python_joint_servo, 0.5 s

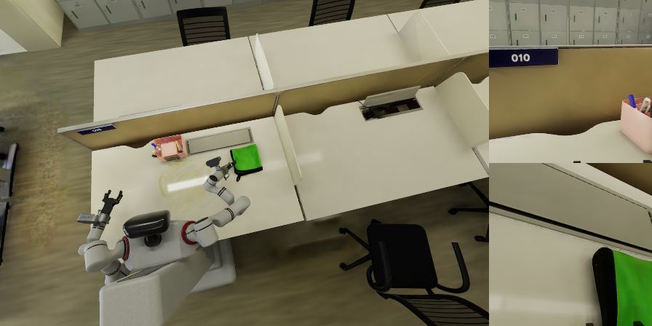R joints 18 90 -113 -103 -173 -85 210, 409 -409 43, 51 -41 -75, 1 -87 49, 40. L joints 34 -122 60 113 85 64 -108, 329 319 170, 92 -27 -27, -28 -96 1, 63. Camera -24 -399 1377, 30 -7 -95, -21 -98 1
right.servo_j([0.320, 1.574, -1.974, -1.790, -3.024, -1.484, 3.668])
right.gripper.move(0.040)
left.servo_j([0.596, -2.130, 1.048, 1.966, 1.480, 1.122, -1.892])
left.gripper.move(0.063)

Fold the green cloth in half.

right.servo_j([0.353, 1.507, -2.066, -1.758, -2.984, -1.443, 3.761])
